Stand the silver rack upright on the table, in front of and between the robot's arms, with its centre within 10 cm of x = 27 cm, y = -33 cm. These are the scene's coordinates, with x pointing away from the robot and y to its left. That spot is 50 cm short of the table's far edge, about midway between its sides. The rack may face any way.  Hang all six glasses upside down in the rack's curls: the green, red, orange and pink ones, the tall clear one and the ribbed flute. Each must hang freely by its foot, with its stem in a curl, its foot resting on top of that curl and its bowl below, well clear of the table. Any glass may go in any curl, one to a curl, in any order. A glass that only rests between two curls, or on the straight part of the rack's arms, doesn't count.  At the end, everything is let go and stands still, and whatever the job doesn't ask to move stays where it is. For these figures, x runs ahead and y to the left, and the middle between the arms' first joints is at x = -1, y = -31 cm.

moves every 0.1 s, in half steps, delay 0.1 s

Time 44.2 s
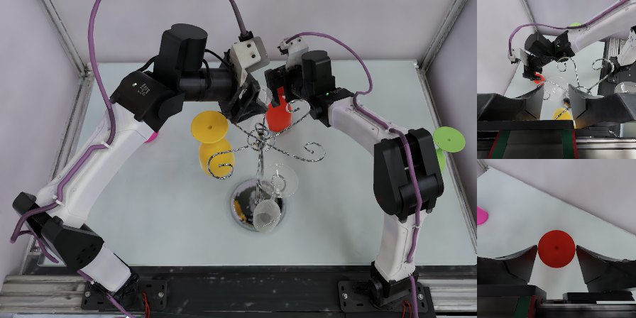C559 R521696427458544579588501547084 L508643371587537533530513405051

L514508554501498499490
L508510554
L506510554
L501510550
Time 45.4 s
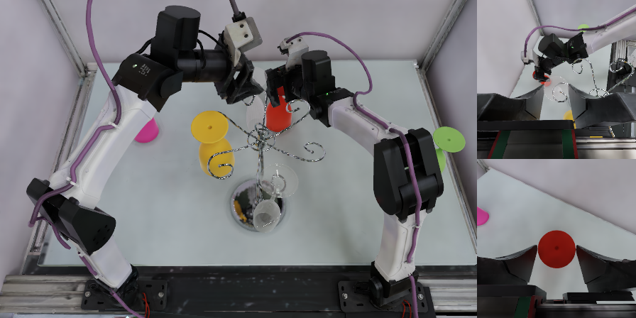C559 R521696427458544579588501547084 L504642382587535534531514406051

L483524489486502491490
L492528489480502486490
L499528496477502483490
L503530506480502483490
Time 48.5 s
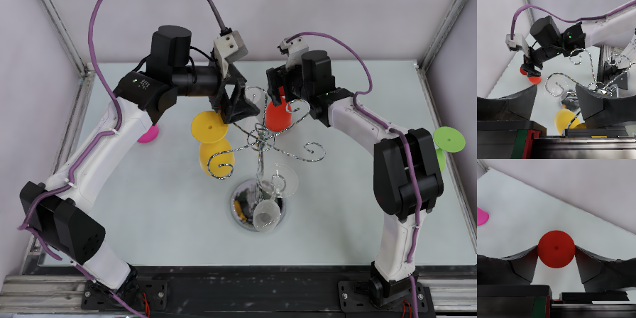C559 R521696427458544579588501547075 L502652380590533528530497405084

hold
R500486500 L497486500
R500472500500500500490 L497472500500498500500
R513442482499502501490 L480456508501492499500
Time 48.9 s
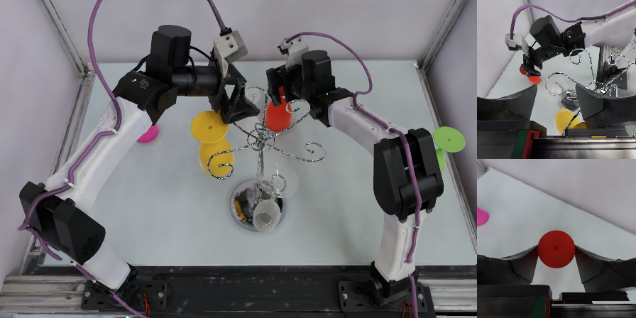C559 R521696427458544579588501547075 L502649380590532528530497405084

R527412465499504501490 L463458520500484500500
R554390427497508503490 L426480539496466501500
R574364395500510503490 L395496554496450501500
R592356371499514504490 L371520561494436503500
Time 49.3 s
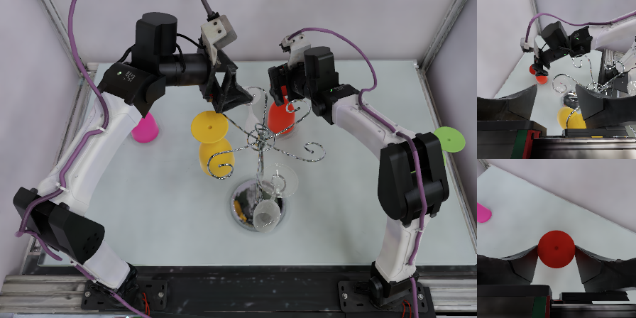C559 R524686420458546578589501546075 L494643384587531538540499408084

R602380356494516503490 L358536562497428503500
R596422350484518501490 L361554565499428504500
R591458347476518501490 L364564573499428504500
R570472343470518501490 L364580576497428506500
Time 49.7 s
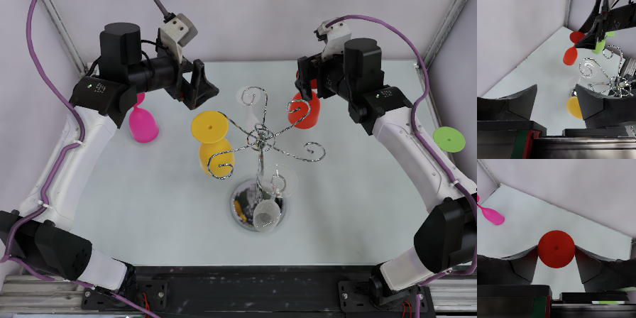C559 R537664404462540583591500541075 L475649390572534560565497424084

R553472340472518503490 L361588576497426506500
R534464333475518503490 L360594569497428508500
R522454329477518503490 L358590568499428507500
R507448337480516503490 L358586565501430507500
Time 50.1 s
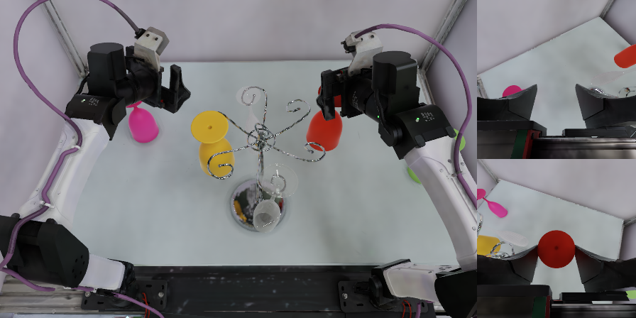C559 R545655379468547582594503535075 L453666400544542579588496453084

R503442350483516503490 L358588562501430507500
R497460381484518501490 L367584556503434506500
R492480407483520500490 L377580552503438506500
R493502442484520499490 L395572545504446504500
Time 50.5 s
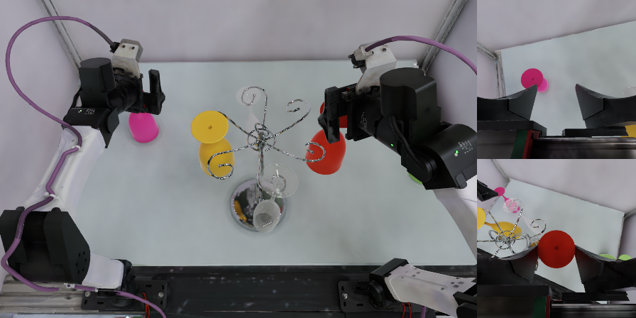C559 R540644360467547582594506535075 L434678407518545587598498480084

R497512469487520499490 L409562539504454504500
R507514490490520499490 L431544530506464503500
R510512496493516499490 L448532524506472503500
R510504496494512500490 L467524515504480501500
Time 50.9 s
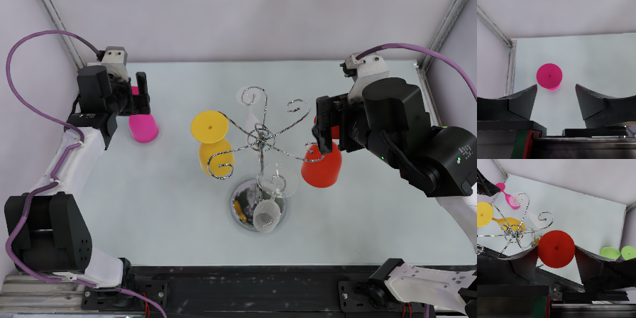C559 R538645356471551581595506531075 L424685410504545589600500496084

R511500494496510501490 L477520511503486503500
R508498494497508503490 L483522508501490501500
R508500494496506501490 L486524506500490503500
R506502494 L486526506499492501500
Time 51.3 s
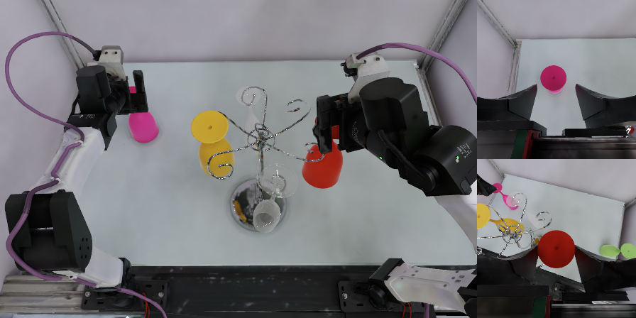C559 R539645356473552581596506528075 L422684411501543590600500499084

R504500496 L487526504499492501500
L490524504499494501500
L492514503
L496500501
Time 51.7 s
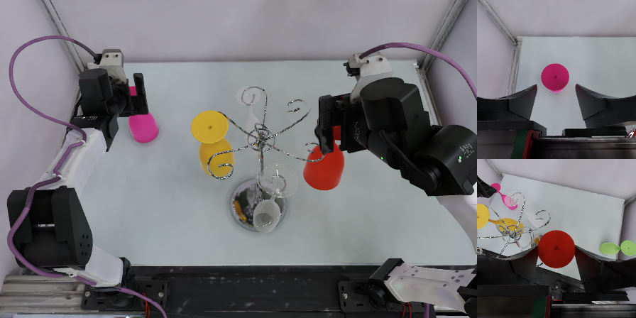C559 R539645356474553581596507526075 L421688412498545590600501502084

L497494503
L500496500
hold
hold
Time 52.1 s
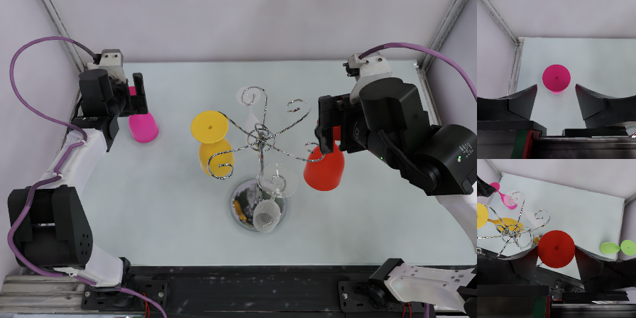C559 R539645356475553581596507526075 L421688412497543590600501503084

hold
R492498506501500501490 L501510504
R483498508501502501490 L500518511
R469498517503504503490 L500532523
R459494521504506504490 L499544533
R452492523506506506490 L500546537
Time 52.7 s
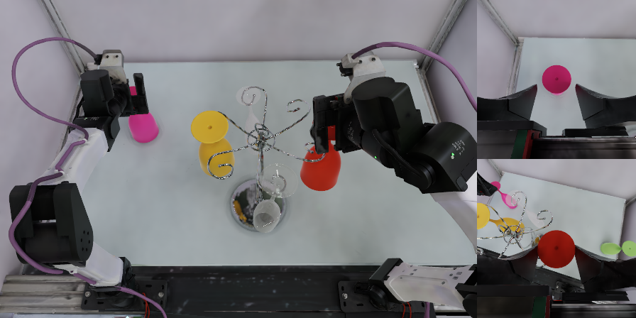C559 R537646356475554580596506527075 L421690414497543590600501503084

R448488521507506507490 L500538540
R450486513506506506490 L501522535
R456484507506508506490 L501506530
R463486497504508504490 L501492524
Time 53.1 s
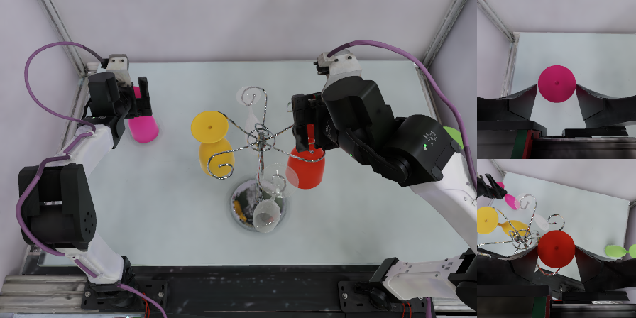C559 R527646358474553581596506527075 L420699418497546589600501503084

R472492489501508501490 L501482518506500500500
R480496480500508500490 L501478516506500500500
R486500477499508499490 L501480516
R496504470499508499490 L501480516
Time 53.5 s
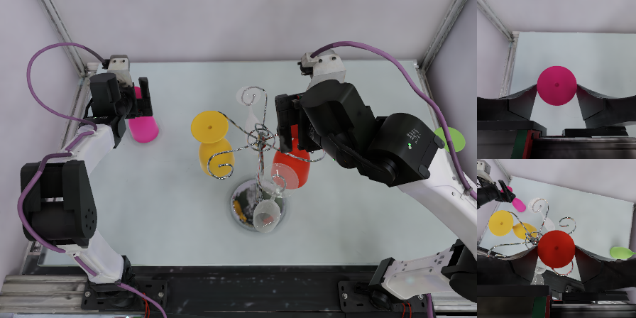C559 R521644356473552581596507527075 L420699419497546589600501503084

R503506469500508497490 L501478516
R517506466500506497490 L501480513
R530506468500506497490 L501482510
R540504472500506497490 L501492504
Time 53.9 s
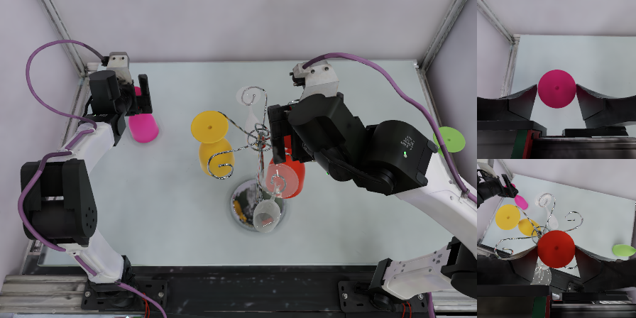C559 R519644351473552581596507528075 L420697420497544590600501503084

R544504470
R541508470
R538516473 L501502499
R535520479497500494490
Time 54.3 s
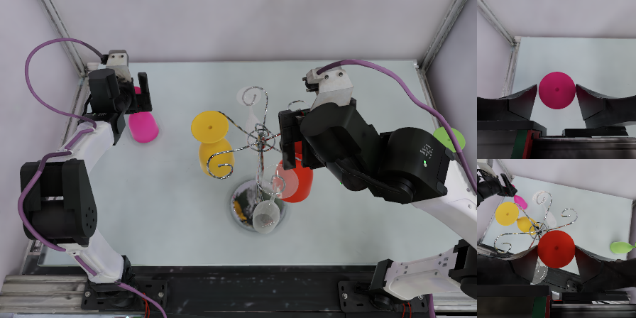C559 R523643347473551582596508527075 L420696421497544590600501503084

R535522482
R535520490497498494490 L501504499
R537520494497498494490 L501504499
R531520503497496494490
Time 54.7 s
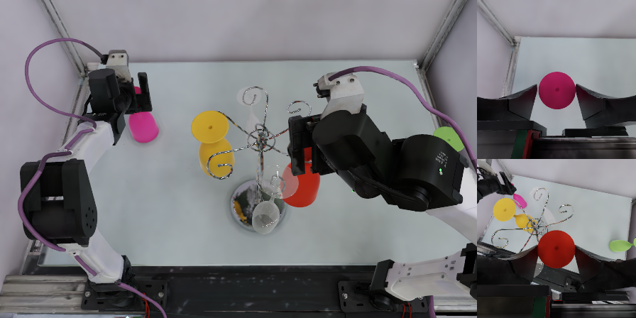C559 R526643345473551582596508527075 L420696421497544590600501503084

R525518509499494496490
R516516516499494496490
R507512518499492499490
R500510523499492499490
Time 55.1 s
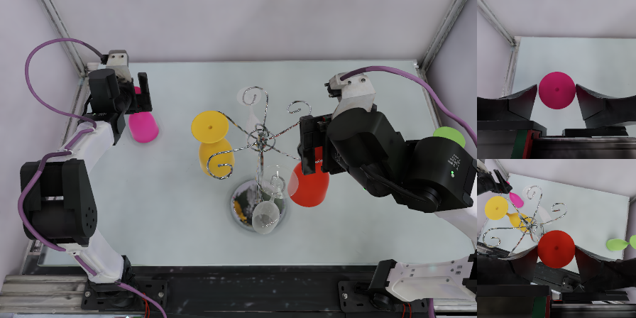C559 R531644346474551582596508526075 L420697421497544590600501503084

R494512525496492499490
R486516523493494501490
R477522520490494501490
R473528513486496506490
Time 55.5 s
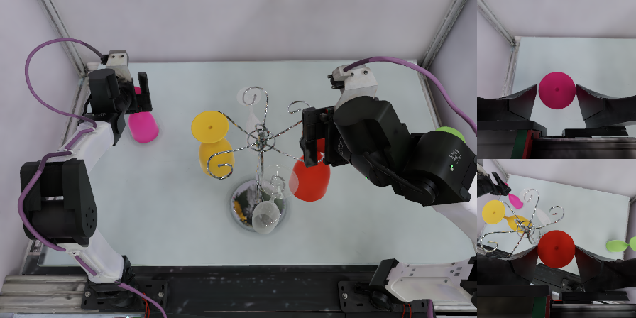C559 R531645349473552581596509526075 L420697421497544590600501503084

R475528508484498510490
R489528503487498510490
R499530499490500510490
R500530497494500506490
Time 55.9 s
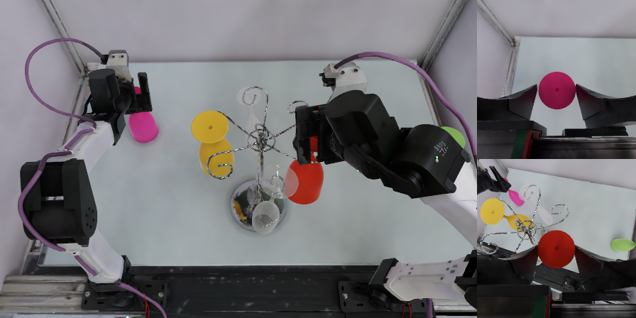C559 R529648351472557577596512526075 L420697421497544590600501503084

R500526494
R499512499
R497506500
R499506501
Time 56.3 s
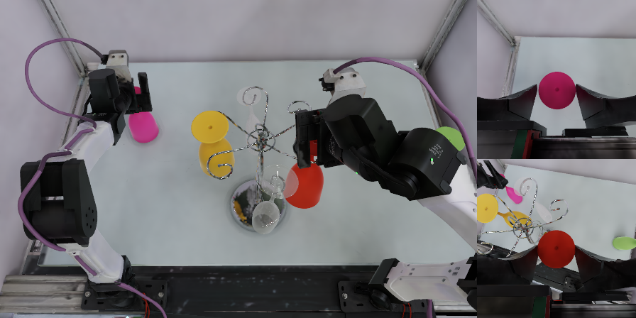C559 R529651350472558577596512525075 L420697421497544590600501503084

R499508499
R499508499
R499508499
R499506499
